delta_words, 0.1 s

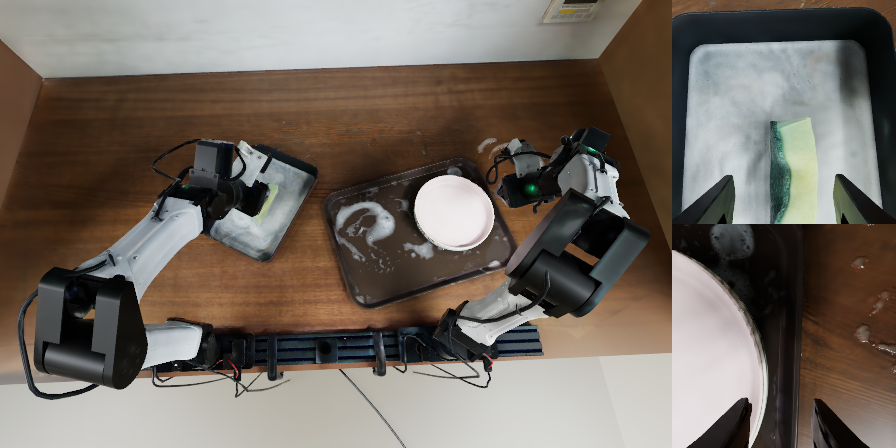R 373 760 374, -18 92 34, 94 7 33, 29. L -178 743 372, 26 82 50, 89 0 -46, 48. Camera 843, -1 93 36, 100 1 0

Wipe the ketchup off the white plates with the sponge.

R left 10 down 29 near 8 tipnear 2 cw 2 tipleft 1 close 1 L open 1
